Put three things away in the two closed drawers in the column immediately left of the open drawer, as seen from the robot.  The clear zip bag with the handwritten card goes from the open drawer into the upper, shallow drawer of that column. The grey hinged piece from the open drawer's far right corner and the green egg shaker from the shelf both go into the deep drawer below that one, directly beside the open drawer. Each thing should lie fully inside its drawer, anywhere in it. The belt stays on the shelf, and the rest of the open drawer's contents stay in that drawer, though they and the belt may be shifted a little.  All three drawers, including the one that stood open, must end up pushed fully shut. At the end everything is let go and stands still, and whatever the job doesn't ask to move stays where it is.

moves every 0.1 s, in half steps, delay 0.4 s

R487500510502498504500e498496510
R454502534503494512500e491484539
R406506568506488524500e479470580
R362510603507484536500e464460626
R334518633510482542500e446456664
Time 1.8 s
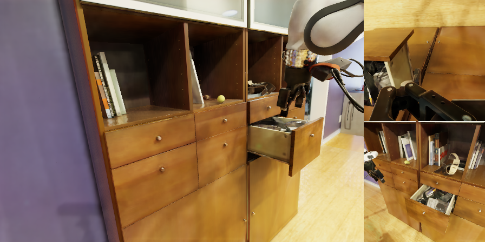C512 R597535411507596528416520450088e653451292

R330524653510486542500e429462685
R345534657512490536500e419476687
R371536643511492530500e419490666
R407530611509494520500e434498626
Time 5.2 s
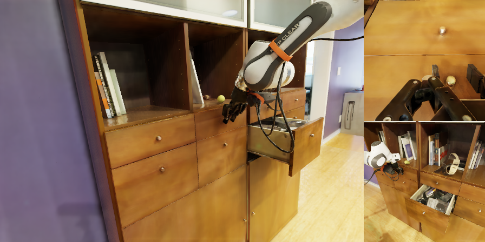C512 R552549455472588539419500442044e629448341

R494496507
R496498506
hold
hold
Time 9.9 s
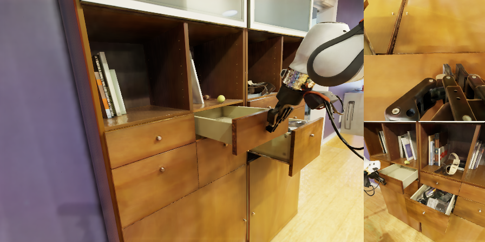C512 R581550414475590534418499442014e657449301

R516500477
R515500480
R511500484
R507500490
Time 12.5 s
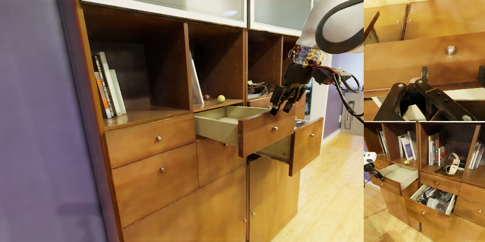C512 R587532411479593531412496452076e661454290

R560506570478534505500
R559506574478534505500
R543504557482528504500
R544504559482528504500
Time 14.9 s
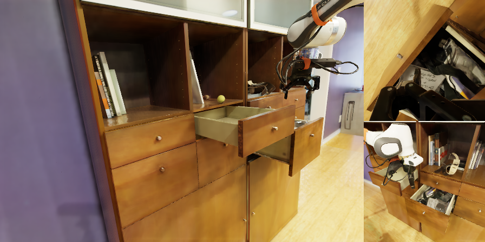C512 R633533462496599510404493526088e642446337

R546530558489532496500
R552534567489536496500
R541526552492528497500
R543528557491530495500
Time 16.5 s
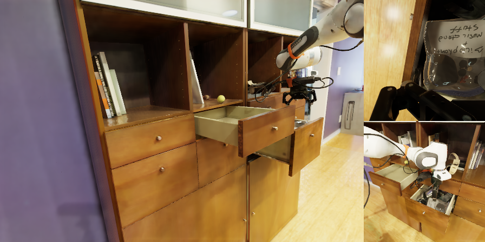C512 R658553492509600495425510565088e639467377

R509500520498516501500
R511500519498516501500
R510500517498516501500
R507498515498514501500
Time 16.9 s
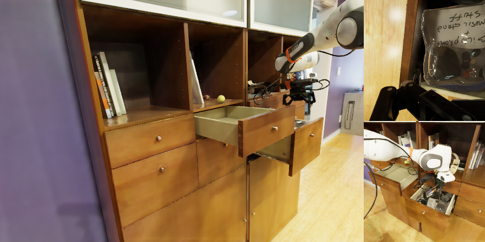C512 R660556496510599493428512569088e639472382

R503496512499512503500
R501492506501510502500
R499490503501510502500
R498490501501510502500
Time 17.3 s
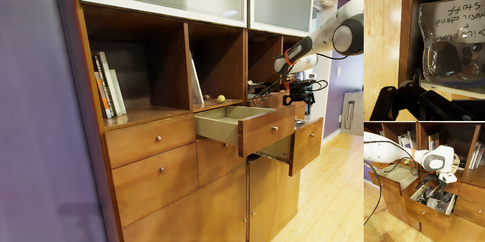C512 R662557498511599492431513571088e640475385

R498490501499510503500
R498492501499508503500
R498494501
hold
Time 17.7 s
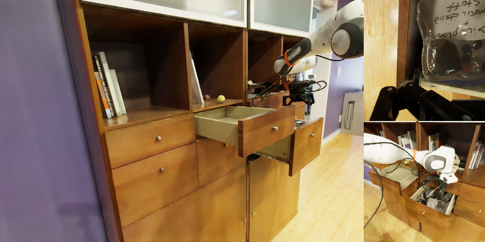C512 R662558499511599492432513572088e640477386

hold
hold
hold
hold
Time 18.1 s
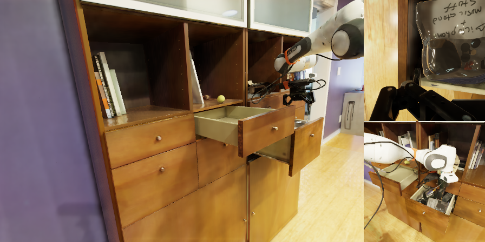C512 R662556499509599492434512574088e640477386

hold
hold
R505522498
R512546497500502500500
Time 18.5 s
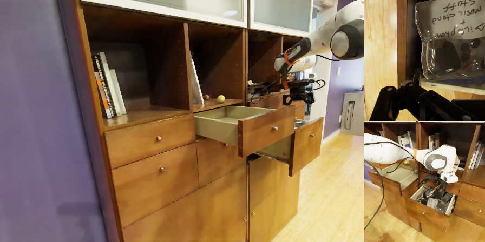C512 R662557500509599491434513574088e640478387

R514564496
R514572498
R512568497
R509556496
R507540497
R506530495
R505526496
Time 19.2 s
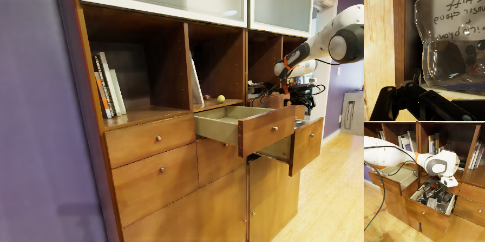C512 R664564499510599490435514575088e640479388

R505524496
R505526496
R505526496
R505528496
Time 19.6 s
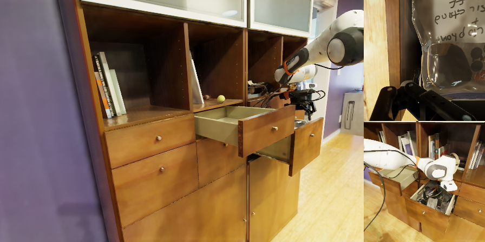C512 R665570499510599490435515575088e640481389

R503522497
R503516497
R503510497
R501508497
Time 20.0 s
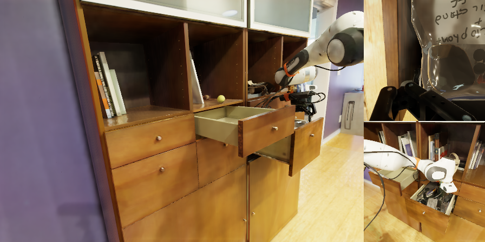C512 R665573499510599490436514575088e640481389

R500506496
R499502494
R499496492
R497492493
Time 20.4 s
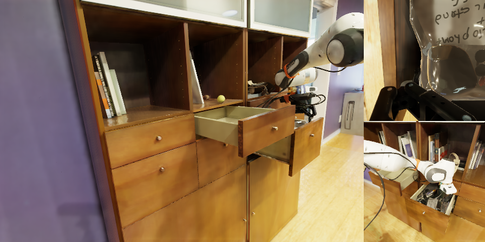C512 R665575499510599490436514575088e640481390

R496492495
R497494497
R496498500
hold
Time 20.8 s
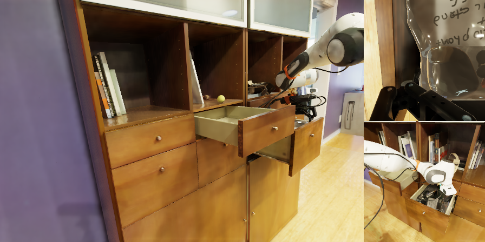C512 R666576499510599491436513576088e640481389

hold
hold
hold
hold
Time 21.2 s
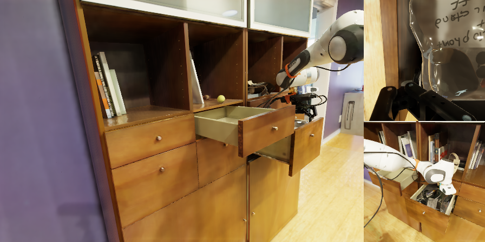C512 R665575498509599492435512575088e640480388

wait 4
R503502501501502497460
R503502501501502497460
R503502501501502497460
R503502501499502498460
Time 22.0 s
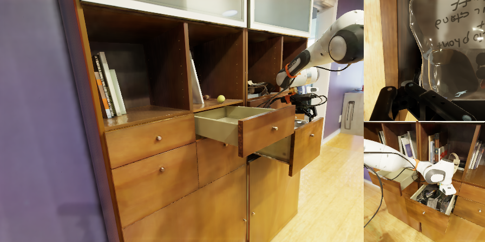C512 R665575498509599491435512575088e640480388

R503502501499502498460
R504506498499502498460
R504506498499502498460
R504506498499502498460
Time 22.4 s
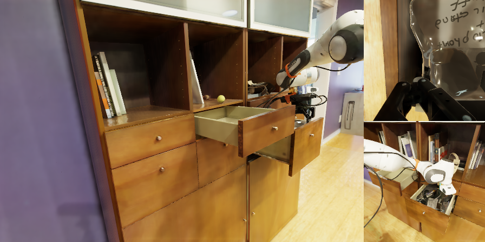C512 R665574498509599492435512575061e640480388

R504506498
R504506498
R504506498
R504506498
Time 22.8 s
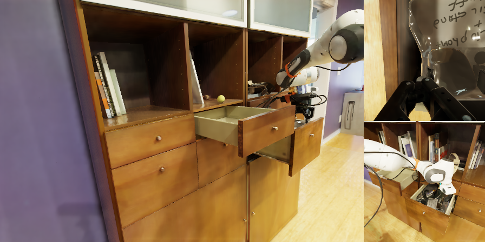C512 R665574499509599492435512575057e640479388

R501476497
R498446495
R493404484
R489362474
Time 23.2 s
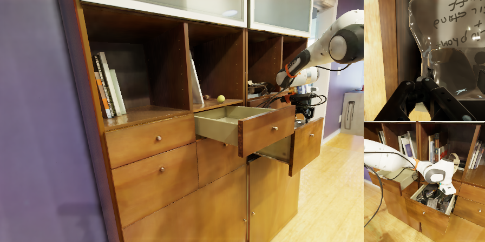C512 R665574499509599492436512576057e640479388

R487336460
R487360462
R489364455
R492408462
R491438471
R488462479
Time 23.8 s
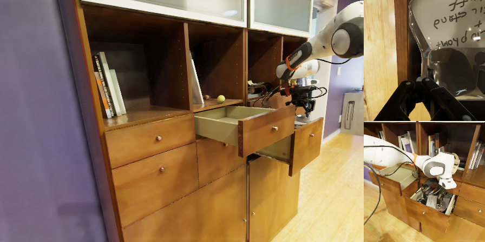C512 R664562497510599493436512576057e640475385

R488474483
R488476483
R489474485
R490474487
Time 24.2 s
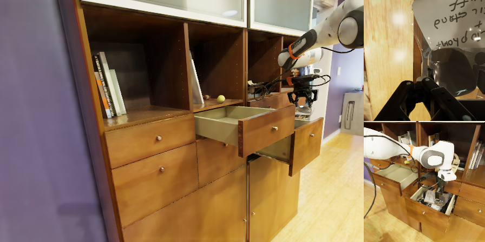C512 R664551494510599492437512576057e640471381

R493478490
R497486493
R500496496
R501504497
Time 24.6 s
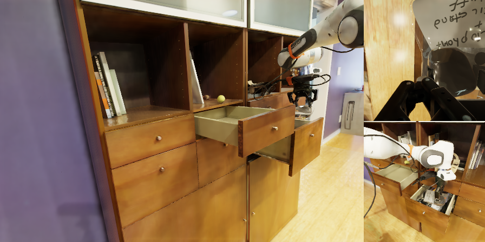C512 R664550493510599492436513576057e640470381

R502506499
R501506502
R500502504
R501500506
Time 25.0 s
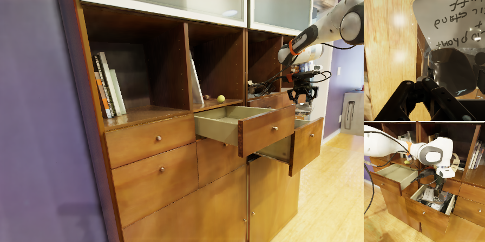C512 R663547492510599492436512576057e639469379

R501500506
R501500506
R501500506
R501500506
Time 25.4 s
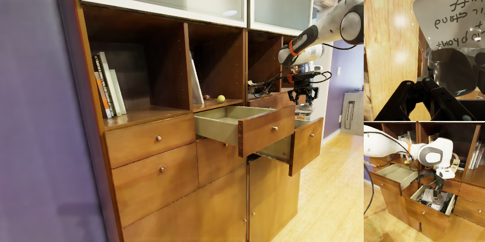C512 R663548491509599491436513576057e639468379

R484478494
R468454482500502500490
R442422463500504500490
R425398444498508501490
R413386427498512501490
R409386418496514502490
R413408418496512502490
R422430423496512500490
R427450430496512500490
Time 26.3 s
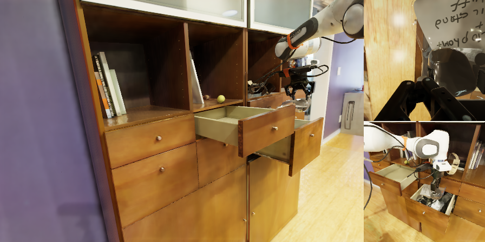C512 R655538489510599492435512575056e638465375

R450474446496510500490
R445482446496510500490
R438486444494510501490
R426484437494510501490
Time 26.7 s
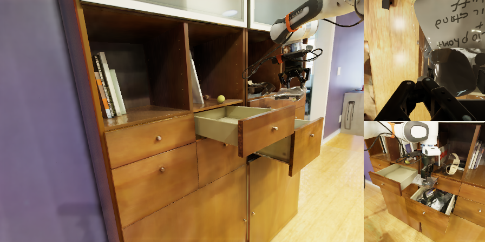C512 R642522480509599492438512578056e635458366

R440486448496508500490
R436490445497508499490
R433494442497510499490
R423498436496510500490
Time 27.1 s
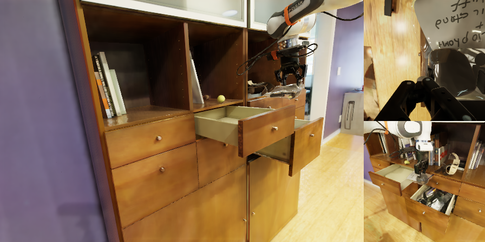C512 R634519474509599491440512579056e634455361

R439498446497510499490
R438500444497510499490
R435500443497510499490
R425500439498510501490
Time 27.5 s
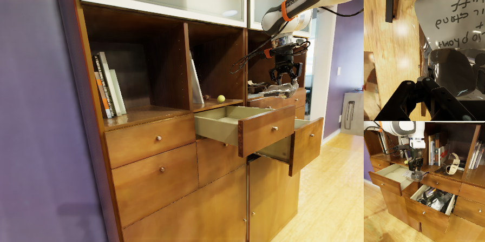C512 R624518469508599490441513580056e633453357

R441500452498508501490
R438500449498508501490
R435500448498510501490
R425500444498510501490
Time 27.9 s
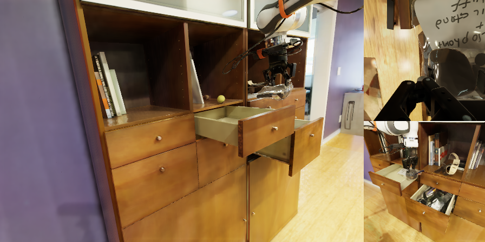C512 R613518462508599489443514581056e633452353

R438500453500508500490
R435500452500508500490
R431500450500510500490
R424500447498512501490
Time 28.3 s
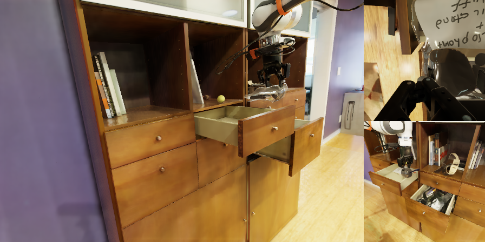C512 R604518456508599488445514582056e632450349

R439500457498510501490
R436504454498510501490
R432508451499510503490
R424510447499510503490
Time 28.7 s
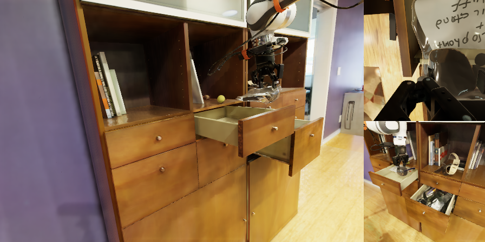C512 R594518450508599488446515583056e631450347

R422530447499510503490
R423548451498510505490
R443548462498510505490
R464562472498510505490
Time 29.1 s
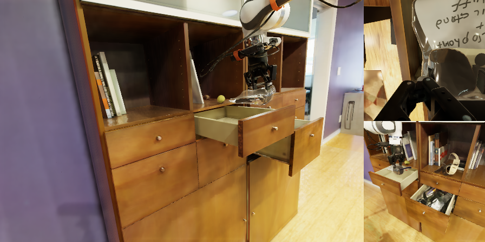C512 R585519444509599487448515584056e630449345

R479564483498510505490
R485566487498508505490
R486560489498508505490
R484546489498508505490
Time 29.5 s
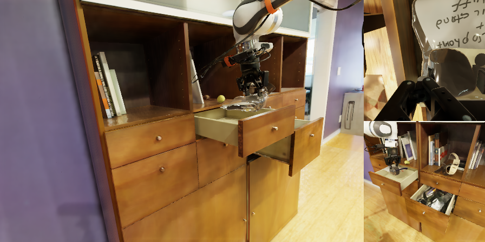C512 R575525439509599487449516584056e629449344

R483538492498508505490
R484530494500508504490
R485528496500508504490
R485526496497508503490
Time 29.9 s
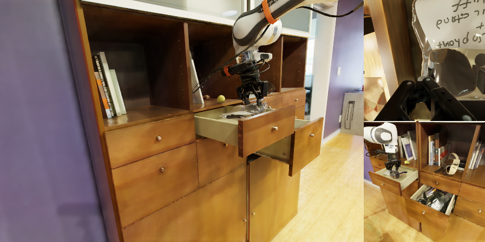C512 R574534437509599487449516585056e629449344

R485524496497506503490
R483524497497506503490
R482524499499506503490
R482520499500506504490
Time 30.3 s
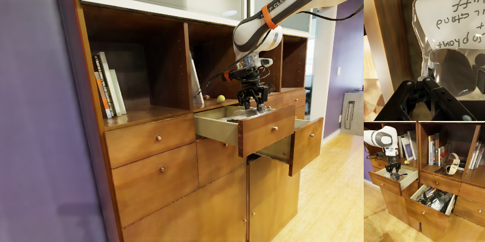C512 R574539437509599487449515585056e629449344

R484514498499506503490
R484510498497508503490
R485506500497508503490
R485504500497508503490
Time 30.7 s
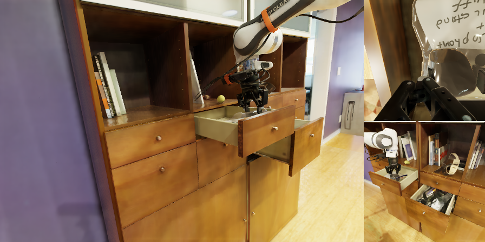C512 R574541437509599487449515585056e629449344

R485504500497508503490
R487504501499506503490
R490502502
R494500505
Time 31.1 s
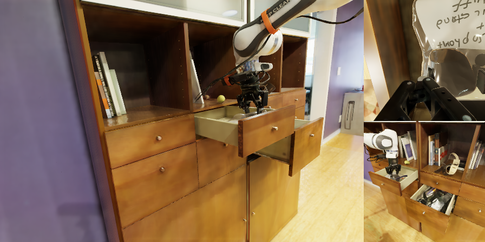C512 R574542436509599487450515585056e628449344

R495500504
R498500505
R500500504
hold
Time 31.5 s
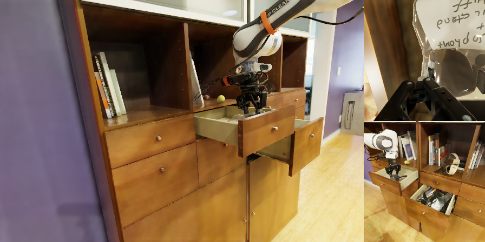C512 R573543436507599487452515586055e628449344

hold
hold
hold
hold
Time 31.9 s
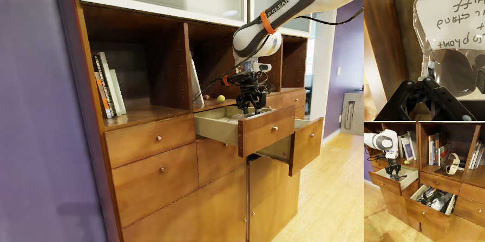C512 R572543436507599486452515587055e628449345

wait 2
R502500499500498500530
R502498499500498500530
R502468499500498500530
R502436499500498500521
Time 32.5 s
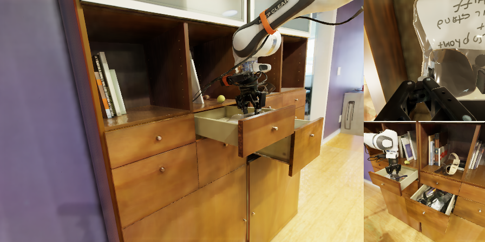C512 R572543437507599487452515587055e628450345

R505418491501490502512
R510410483502480505500
R517422468506466508500
R522434457509458511500
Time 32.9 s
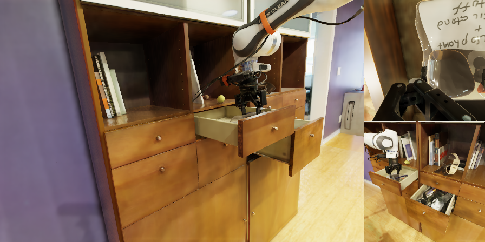C512 R572542437506599487452515587077e628449345

R531454442512450512500
R541474429512448512500
R546492422516446511500
R549502419518446512500
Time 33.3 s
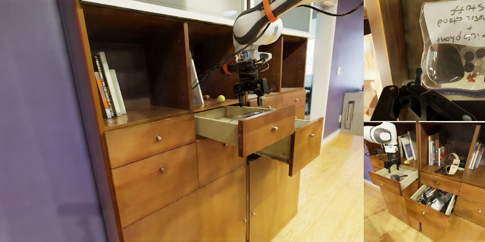C512 R571531438504599490443511582085e630448342

R548506417520444511500
R550506416521444508500
R549506414521444508500
R548506415523444507500
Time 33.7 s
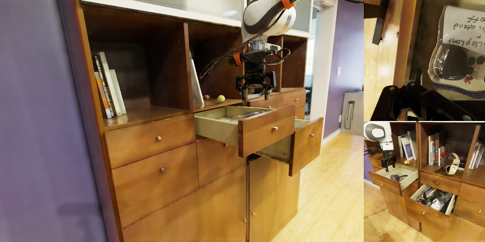C512 R574526432500600495425503566085e636446333

R546508416523444507500
R546508416525442506500
R545512419525442506500
R544514421525442506500
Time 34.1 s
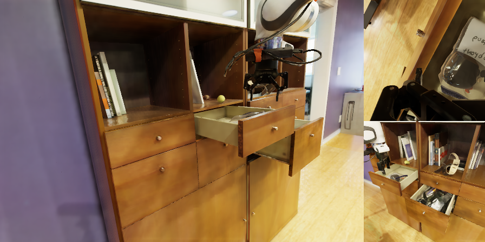C512 R579526423496600502410495544085e645445320

R539520430525444506500
R533526437527444506500
R525536449526444504500
R518546457526442504500
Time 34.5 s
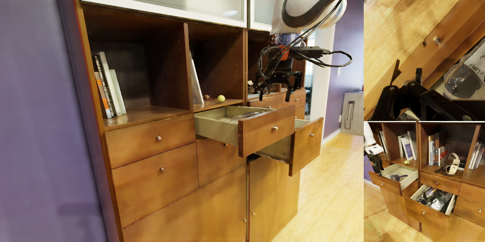C512 R584525415492599510402490517085e655447308

R509556467527442501500
R502562475527442501500
R496568482526444499500
R490572487526444499500
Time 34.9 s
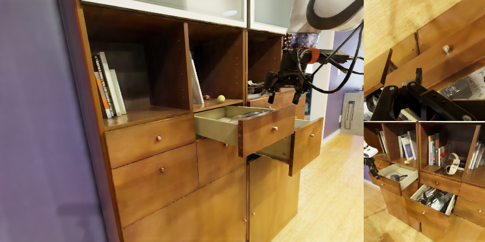C512 R588528409487597519401489490085e665452299

R485566496524448500500
R479562503523454498500
R473546512518466501500
R466534522512474501500
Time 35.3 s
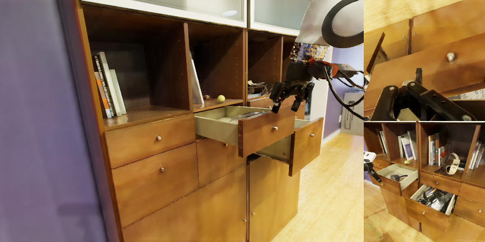C512 R588535408483595527407493464085e670455296

R462524528507482501500
R462518532503488501500
R460510538503492501500
R457506546503494501500
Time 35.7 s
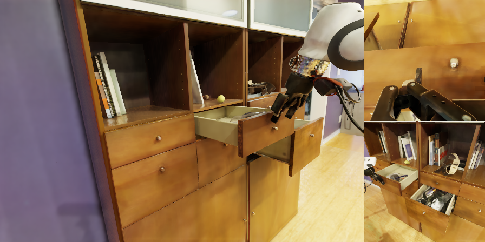C512 R586542410478592534415499447085e671454298

R446504561503494503500
R435504575503494503500
R434504578503494503500
R428504585503496503500
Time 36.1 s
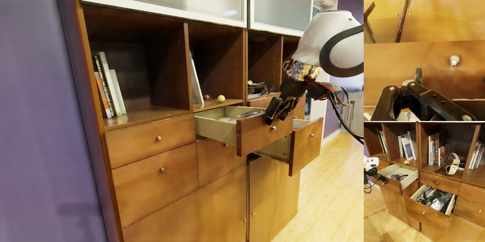C512 R582544414477591535417500444085e667451304

R425504588504496505500
R423504592504496505500
R435504575504496505500
R435504575504496505500
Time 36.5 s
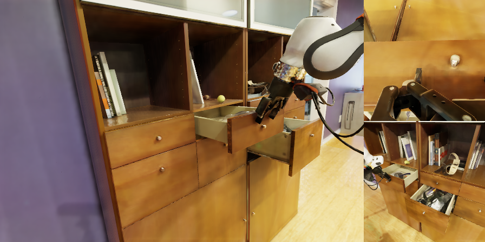C512 R576544423476590536418501443085e660448312

R434504578504496505500
R430504584507496506500
R438504572506496504500
R435504575509496505500
